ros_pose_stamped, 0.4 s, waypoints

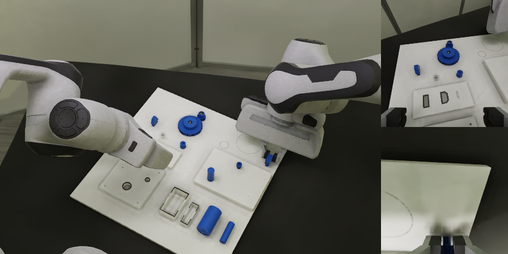R 525 -70 23, -46 18 -87, -36 -93 0, 11. L 486 224 101, 47 -32 -82, -56 -83 0, 78. Camera -125 64 955, 61 5 -79, 9 -100 0
right_pose: {position: {x: 0.5248, y: -0.0703, z: 0.0233}, orientation: {x: -0.950, y: 0.175, z: 0.252, w: 0.047}}
right_gripper: {position: 0.0111}
left_pose: {position: {x: 0.4864, y: 0.2235, z: 0.1013}, orientation: {x: 0.912, y: -0.281, z: 0.285, w: 0.086}}
left_gripper: {position: 0.0780}

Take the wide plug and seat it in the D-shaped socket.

right_pose: {position: {x: 0.5246, y: -0.0564, z: 0.0644}, orientation: {x: -0.949, y: 0.180, z: 0.256, w: 0.048}}
right_gripper: {position: 0.0000}
left_pose: {position: {x: 0.4866, y: 0.2235, z: 0.1013}, orientation: {x: 0.912, y: -0.281, z: 0.285, w: 0.086}}
